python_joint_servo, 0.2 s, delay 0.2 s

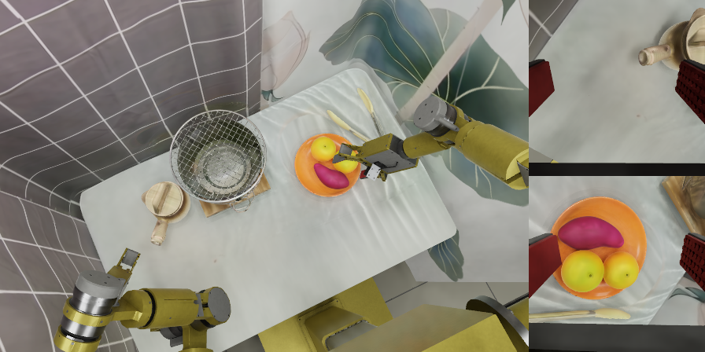R joints -117 -106 -89 112 -117 -38 4, 437 -174 185, 22 39 -89, 66 62 43, 83. L joints 22 107 64 104 -131 137 3, 410 430 262, 30 1 -95, 63 -75 19, 83. Camera 267 141 1246, 22 -10 -97, -42 -91 0
right.servo_j([-2.044, -1.851, -1.558, 1.962, -2.040, -0.672, 0.075])
right.gripper.move(0.083)
left.servo_j([0.392, 1.871, 1.118, 1.808, -2.293, 2.385, 0.059])
left.gripper.move(0.083)

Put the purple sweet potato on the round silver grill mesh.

right.servo_j([-2.148, -1.829, -1.394, 1.959, -1.984, -0.360, 0.391])
